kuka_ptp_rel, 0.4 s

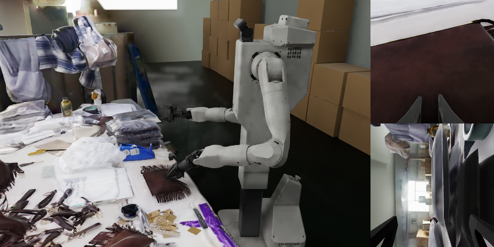R joints 1 -11 -29 77 -96 -25 11, 605 -560 152, 99 -11 2, 2 0 -100, 79. L joints -1 41 -38 -99 52 12 -35, 529 226 37, 82 -1 -58, -1 -100 1, 18. Torso joints -209. Base. Camera 442 1836 940, -1 -94 -34, -100 1 0

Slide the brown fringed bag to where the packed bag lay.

R: GRIP(80.2)
L: PTP_REL {A1 -2.37, A2 0.41, A3 1.08, A4 -1.65, A5 -0.78, A6 0.05, A7 -0.50}
L: GRIP(20.0)
